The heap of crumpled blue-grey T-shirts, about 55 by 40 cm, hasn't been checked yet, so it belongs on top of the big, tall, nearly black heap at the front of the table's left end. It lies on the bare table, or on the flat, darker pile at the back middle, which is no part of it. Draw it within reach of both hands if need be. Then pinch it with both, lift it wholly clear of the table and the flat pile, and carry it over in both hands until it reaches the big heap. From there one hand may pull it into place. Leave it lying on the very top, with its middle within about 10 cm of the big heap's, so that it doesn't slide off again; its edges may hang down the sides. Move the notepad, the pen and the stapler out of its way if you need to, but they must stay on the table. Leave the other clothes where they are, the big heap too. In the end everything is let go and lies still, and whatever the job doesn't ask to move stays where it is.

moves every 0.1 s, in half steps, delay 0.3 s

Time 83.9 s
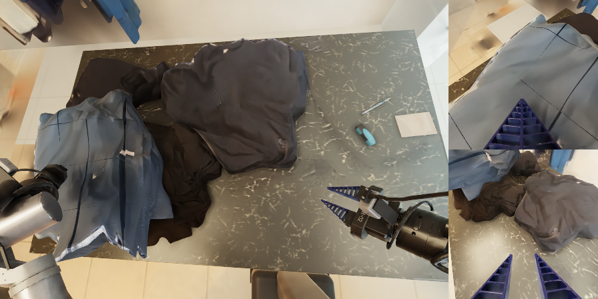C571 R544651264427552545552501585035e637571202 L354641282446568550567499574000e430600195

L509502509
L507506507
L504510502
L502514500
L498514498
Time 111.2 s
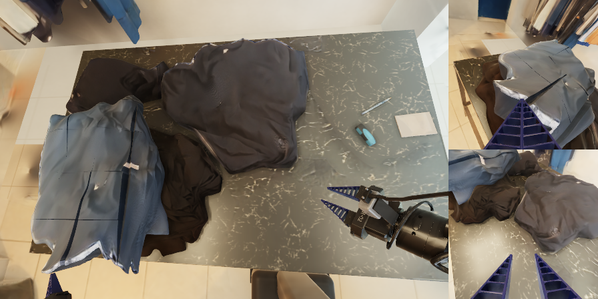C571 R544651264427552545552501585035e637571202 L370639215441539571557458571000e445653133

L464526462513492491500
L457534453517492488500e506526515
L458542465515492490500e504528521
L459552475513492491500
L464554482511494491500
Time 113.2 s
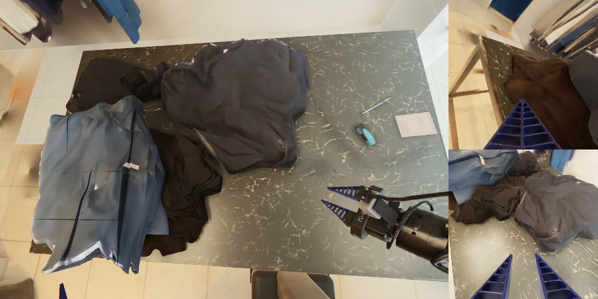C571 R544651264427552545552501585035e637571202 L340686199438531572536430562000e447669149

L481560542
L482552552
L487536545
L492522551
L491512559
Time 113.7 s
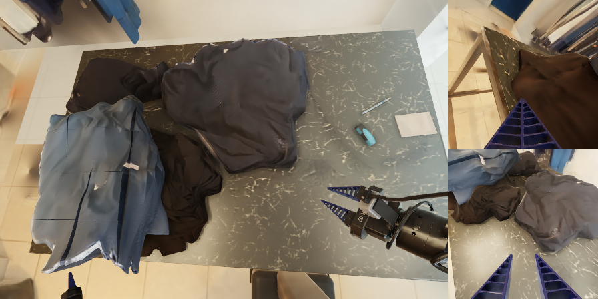C571 R544651264427552545552501585035e637571202 L335699206437531572536430562000e443668157

L495506564
L496504534
L499502528
L497500528
L498500534
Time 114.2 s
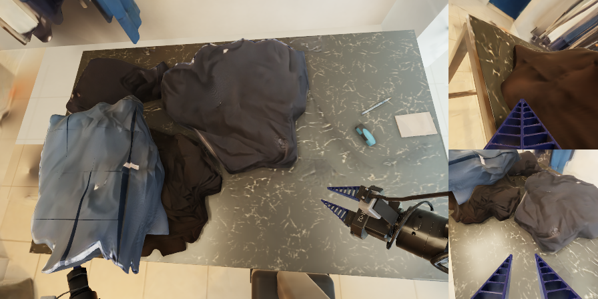C571 R544651264427552545552501585035e637571202 L333704218438531572535429561000e439667165

L497500528
L498500522
L498500518
L498500516
L498500516
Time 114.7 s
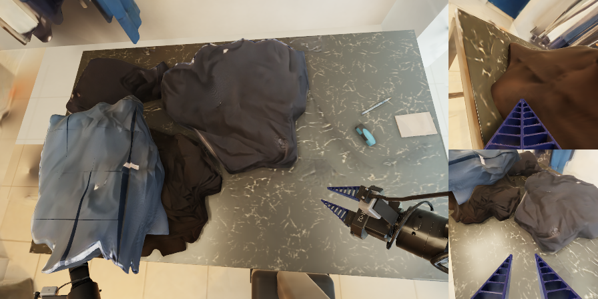C571 R544651264427552545552501585035e637571202 L332704224438531572535429561000e439667168

L498498516
L498500516
L499500510
L499500506
L500500502
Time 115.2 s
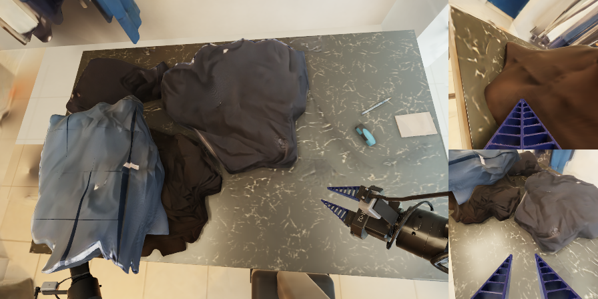C571 R544651264427552545552501585035e637571202 L332704228438531572535429561000e438666170

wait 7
L499500506
L499500512
L500500514
L501500508
L501500508
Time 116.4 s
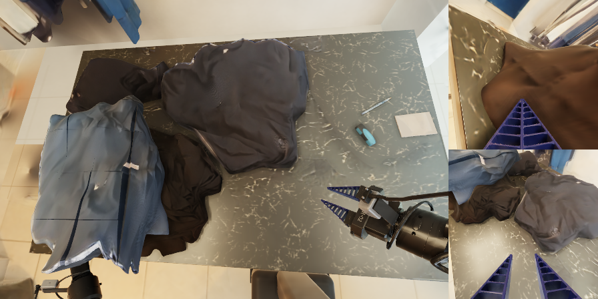C571 R544651264427552545552501585035e637571202 L331704229437531572535429561000e438666171

L499500512
L500500516
L501500508
L501500508
L499500510
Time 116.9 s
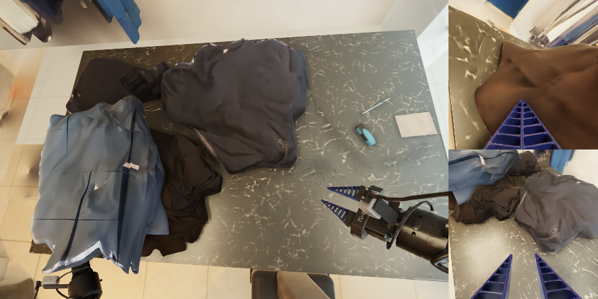C571 R544651264427552545552501585035e637571202 L331704232437531572535429561000e437665173

L498500514
L499502508
L501502508
L501502512
L500500516
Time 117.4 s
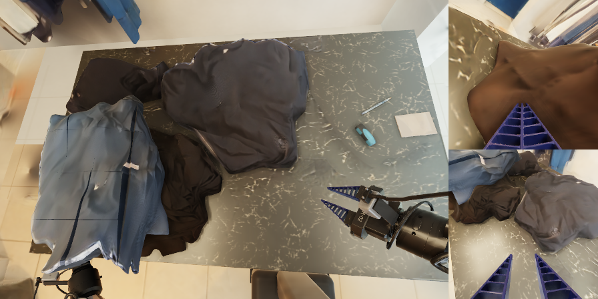C571 R544651264427552545552501585035e637571202 L331704234437531572535429561000e437665174

L501500508
L501502508
L499502510
L498502514
L499500508
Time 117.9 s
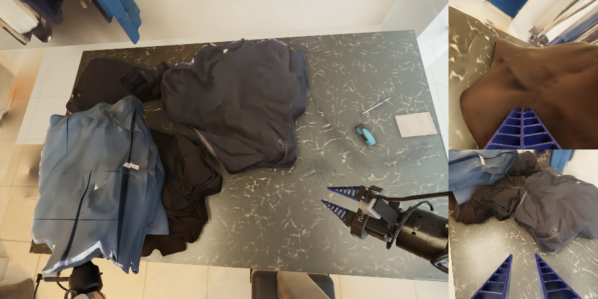C571 R544651264427552545552501585035e637571202 L331704237437531572535429561000e436664176

L502500504
hold
hold
hold
hold
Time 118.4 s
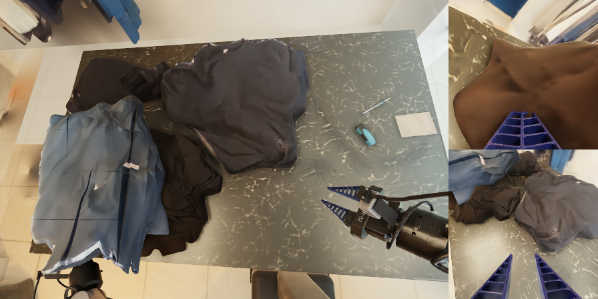C571 R544651264427552545552501585035e637571202 L331704239438531572535429561000e436663177

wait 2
L500502504
L501502510
L502502514
L501500510
L501502510
L501502512
L500502514
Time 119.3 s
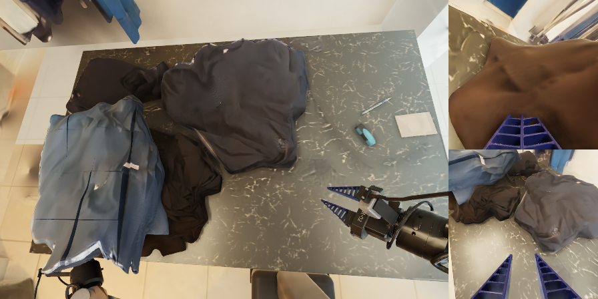C571 R544651264427552545552501585035e637571202 L331704240438531572535429561000e436664178

L501500510
L500500500
L500500500
hold
hold
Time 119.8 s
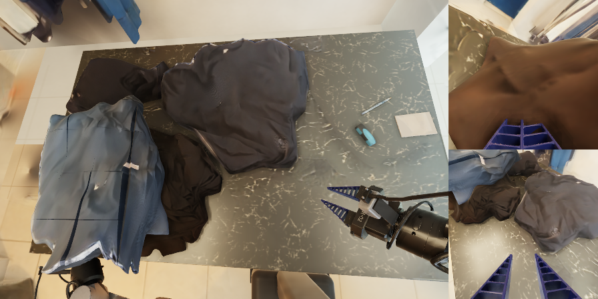C571 R544651264427552545552501585035e637571202 L331705242437531571535429562000e436663179

hold
hold
L505500507
L509500513
L514502516
L520502518
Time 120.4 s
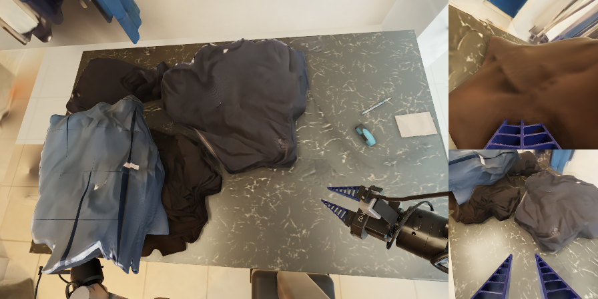C571 R544651264427552545552501585035e637571202 L331705242437531572535429561000e435663179

L520504516
L521506512
L523508513
L519508512
L521508512
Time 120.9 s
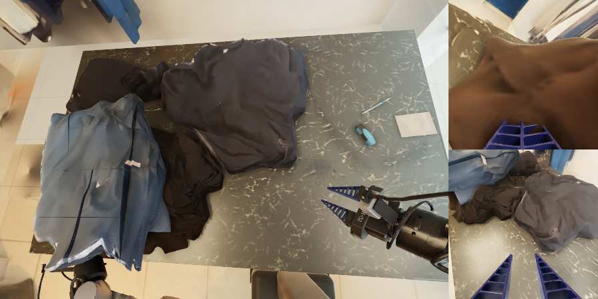C571 R544651264427552545552501585035e637571202 L333704244436530571534429561000e439667179

L521510510
L523508513
L521508512
L523510511
L523510511
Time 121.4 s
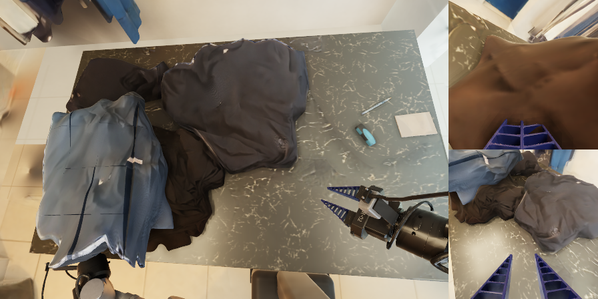C571 R544651264427552545552501585035e637571202 L336704245436530571534429561000e442671178

L517510510
L513508508
L509508507
L509510507
L509510507
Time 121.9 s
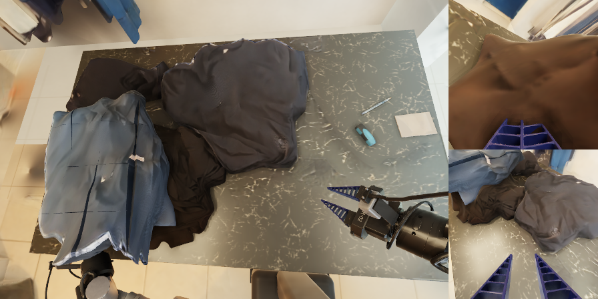C571 R544651264427552545552501585035e637571202 L338704246436530571535429561000e445673177

L509510507
L509508507
L509510507
L509510507
L507508493
L504508478
L499506452
L492498431
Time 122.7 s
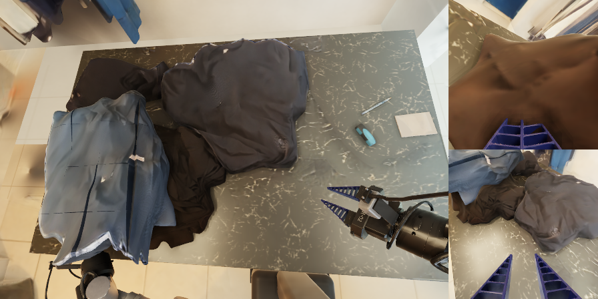C571 R544651264427552545552501585035e637571202 L339704246437530571535429561000e445673176

L491498451
L495496451
L499494437
L494494425
L496492427498498502536
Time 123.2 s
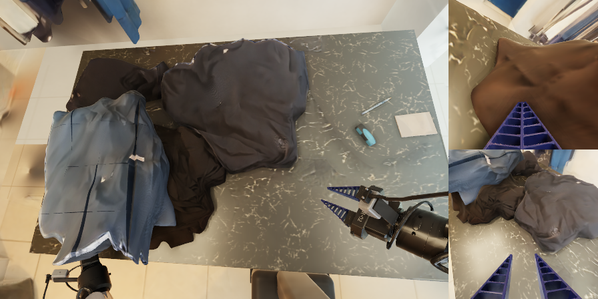C571 R544651264427552545552501585035e637571202 L339704236438531572535429561000e445673171

L496490427498498502536
L496490431498498500527
L497492455500498500508
L498494466
L498494468
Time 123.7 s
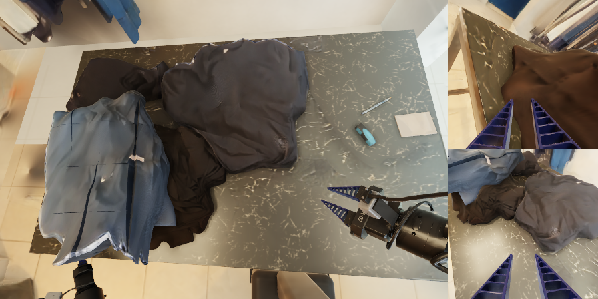C571 R544651264427552545552501585035e637571202 L338702219437531572535429561032e445673163

L496494463
L497494470
L499496476
L498498484
L500498486
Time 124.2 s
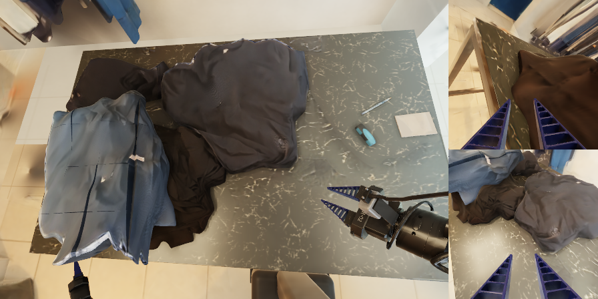C571 R544651264427552545552501585035e637571202 L337700211437530571535429561036e445672158

L500496484
L498496484
L498498484
L500498486
L499498490
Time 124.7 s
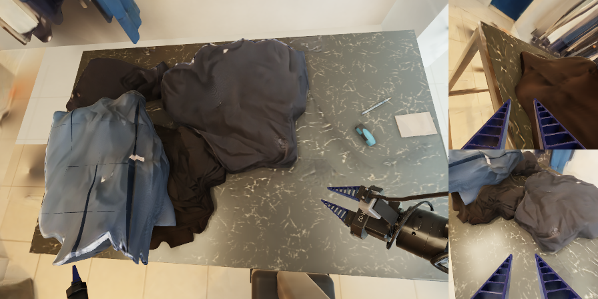C571 R544651264427552545552501585035e637571202 L337700207437531571535429561036e445671157

L499500494
L498500496
L498500496
hold
hold
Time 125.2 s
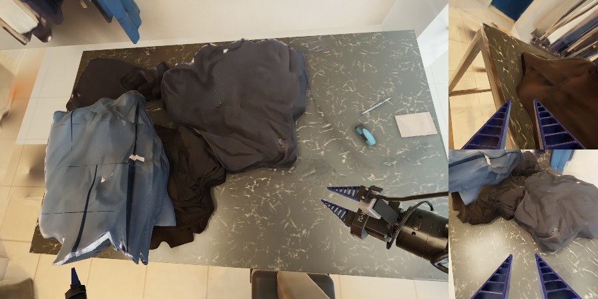C571 R544651264427552545552501585035e637571202 L337699205437531571535429561036e445670156

hold
hold
hold
hold
hold
hold
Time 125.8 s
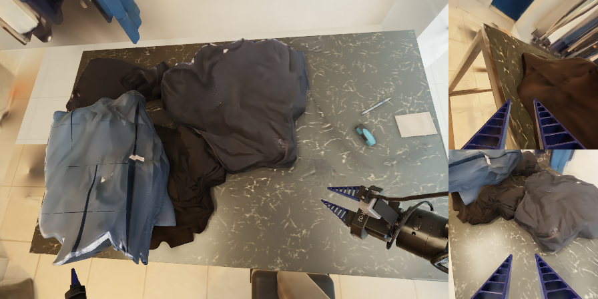C571 R544651264427552545552501585035e637571202 L337699205437531571535429561036e445670156

hold
hold
hold
hold
hold
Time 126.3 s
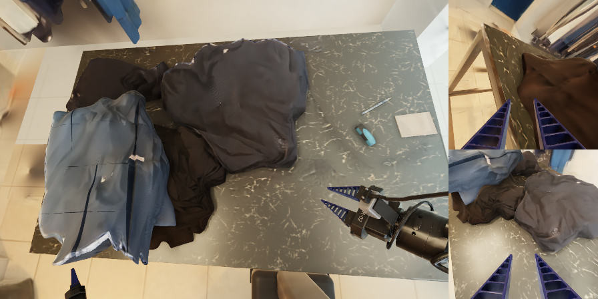C571 R544651264427552545552501585035e637571202 L337699205437531571535429561036e445670156

hold
hold
hold
hold
hold
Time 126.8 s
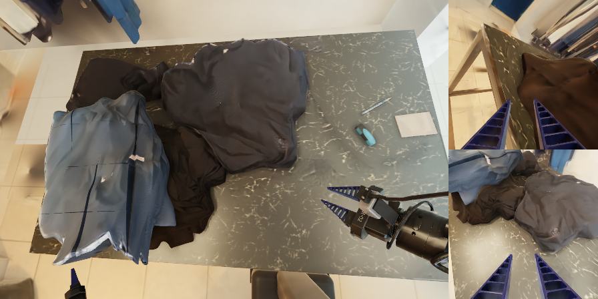C571 R544651264427552545552501585035e637571202 L337699205437531571535429561036e445670156

done
